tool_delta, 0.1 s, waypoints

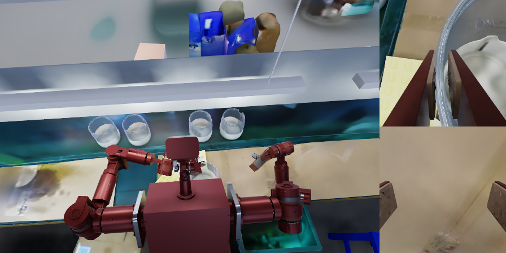R 380 1175 543, -1 97 25, 75 -16 64, 74. L 50 1100 504, 58 79 21, 23 8 -97, 7. Camera 1280, -2 82 57, 100 2 0

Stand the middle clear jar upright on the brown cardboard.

R500500500 L497500503500501499493
